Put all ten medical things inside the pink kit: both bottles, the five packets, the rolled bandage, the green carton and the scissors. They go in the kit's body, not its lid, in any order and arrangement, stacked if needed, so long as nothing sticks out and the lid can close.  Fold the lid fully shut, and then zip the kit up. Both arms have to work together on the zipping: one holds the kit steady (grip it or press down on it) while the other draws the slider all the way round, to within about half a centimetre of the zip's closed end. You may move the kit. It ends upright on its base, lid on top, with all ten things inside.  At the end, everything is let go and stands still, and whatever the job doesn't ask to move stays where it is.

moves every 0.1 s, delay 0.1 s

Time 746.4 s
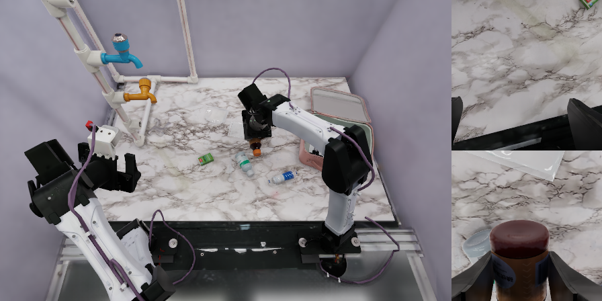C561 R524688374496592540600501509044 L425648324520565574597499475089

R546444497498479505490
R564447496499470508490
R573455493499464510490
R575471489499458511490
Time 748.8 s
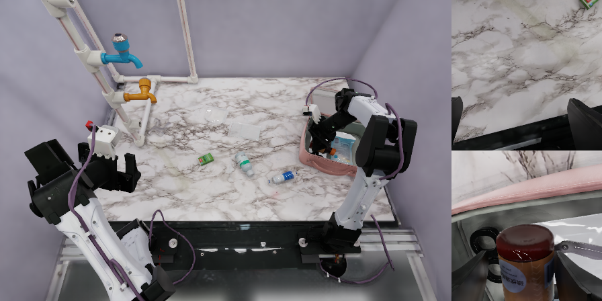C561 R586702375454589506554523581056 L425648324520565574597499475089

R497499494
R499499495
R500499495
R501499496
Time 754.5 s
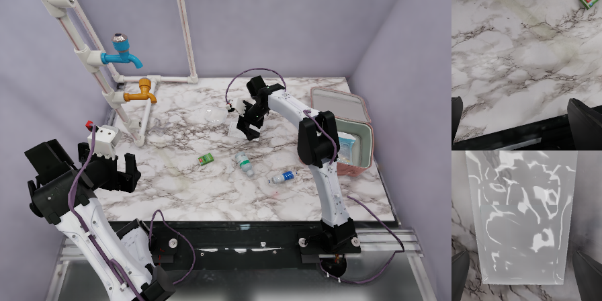C561 R523709397460591508524502597089 L425648324520565574597499475089

R498511503
R499508502
R499508501
R500508500
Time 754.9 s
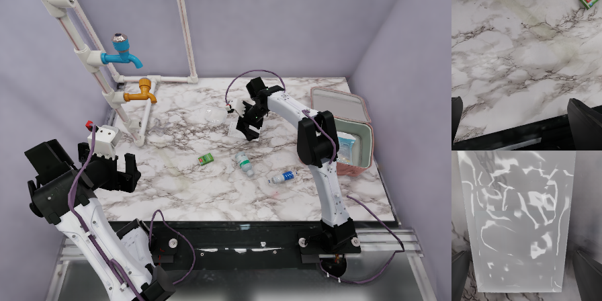C561 R522710398459591509524501597089 L425648324520565574597499475089

R500508500
R500508499
R500507498
R501507498
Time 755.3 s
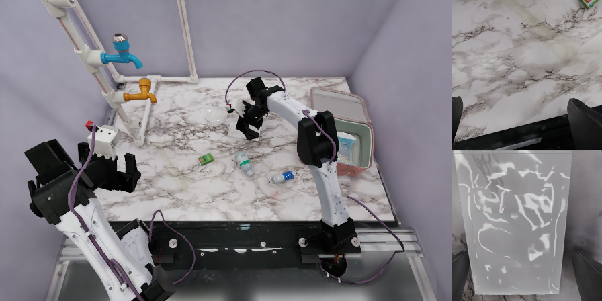C561 R522710398459590510524500597089 L425648324520565574597499475089

R501507498
R501507498
R501507498
R501507498
R501507498499500499460
R501507498499500499460
R501507497498500499466
R502505497498500499475
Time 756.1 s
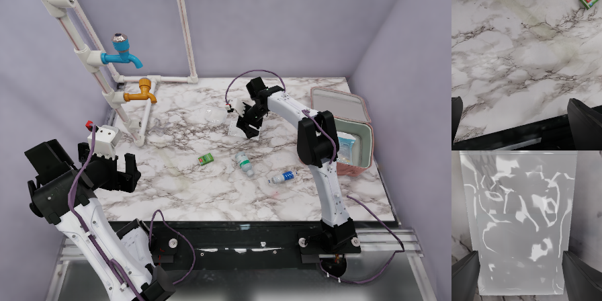C561 R522710399458590511524500597070 L425648324520565574597499475089

R502504497498500499476
R502505497498500499476
R502492497
R502479496
R502462496
R501445497
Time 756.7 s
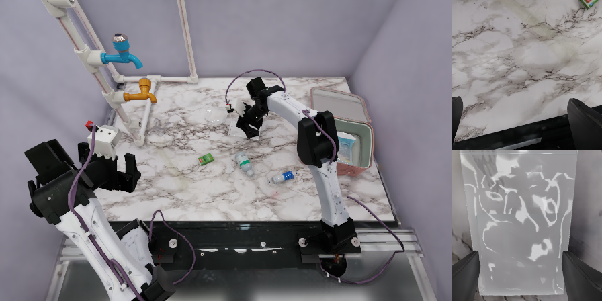C561 R522709398459591509524501597070 L425648324520565574597499475089

R501441499
R502446496
R504467491497500498490
R505482489496500498490
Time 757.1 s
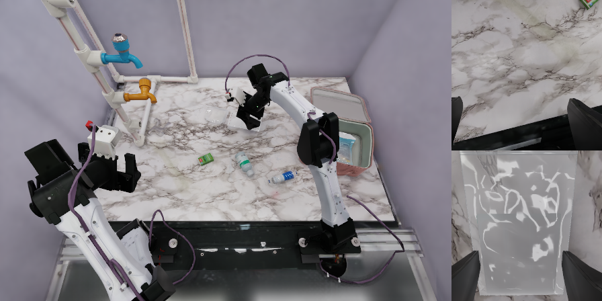C561 R521695400458590512524498597070 L425648324520565574597499475089

R504491490497500498490
R503494493497500498490
R502494495
R502493496
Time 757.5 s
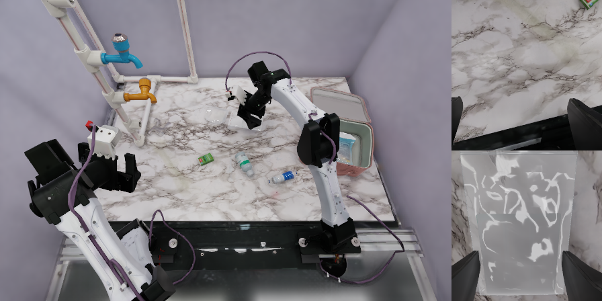C561 R522693398459591509524501597070 L425648324520565574597499475089

R501492498
R500491500
R499494501
R499497501
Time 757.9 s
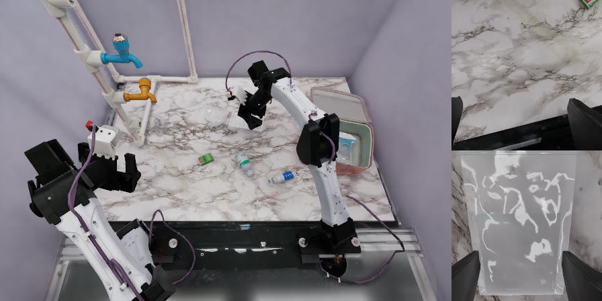C561 R522692398460591508524502597070 L425648324520565574597499475089

R499498501
R499498501
R499498501
hold
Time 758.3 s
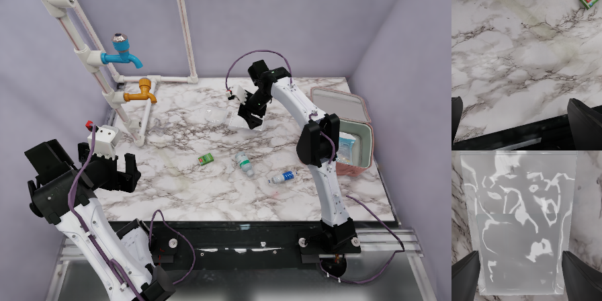C561 R523692398460591508524502597070 L425648324520565574597499475089

hold
R514494497501508501490
R528489493501516501490
R549480486501528501490
R564460490506538502490
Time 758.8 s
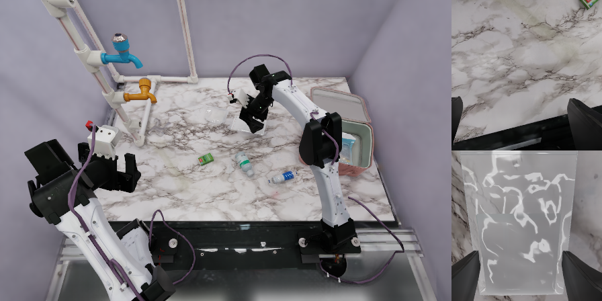C561 R527696393463593505531507595070 L425648324520565574597499475089

R571446494510545502490
R572444495511548502490
R572456492509549501490
R573470486506549501490
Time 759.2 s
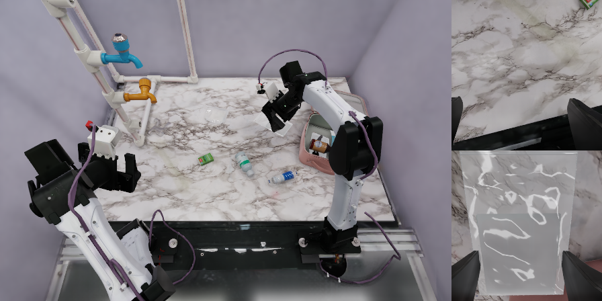C561 R550683388469592523567503574070 L425648324520565574597499475089

R576485482504550500490
R579492481503551500490
R580496483504552500490
R580498484505552499490
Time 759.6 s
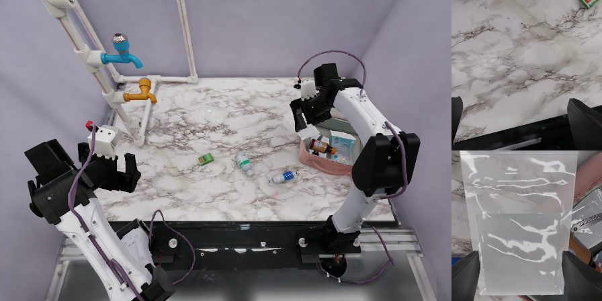C561 R573679380485593534594503533070 L425648324520565574597499475089

R580499483505552499490
R580500482505551498490
R578503482506550498490
R577506482505548497490
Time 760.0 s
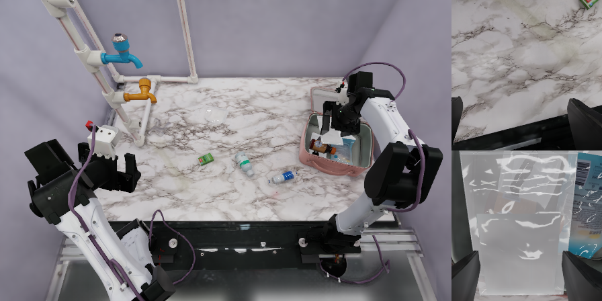C561 R598680373505593536598502482070 L425648324520565574597499475089

R554523488505535497490
R534538496505523497490
R515551502504511497490
R506555507505505497490
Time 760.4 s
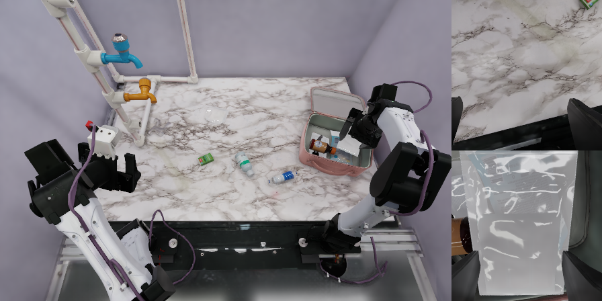C561 R614688366518593532586501449070 L425648324520565574597499475089

R507547511505503496490
R507540511505502496490
R507523512505501496490
R505517509504501497490
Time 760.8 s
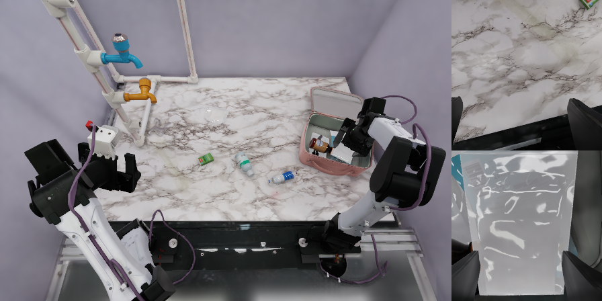C561 R615699367520592534584502446070 L425648324520565574597499475089

R503518502501501498514
R501518497499500499513
R500517496498500499512
R501512497
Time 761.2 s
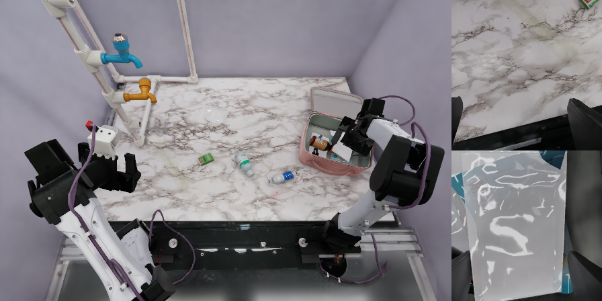C561 R615701369521591537584503446081 L425648324520565574597499475089

R501509496
R500506495
R499505495
R499504495
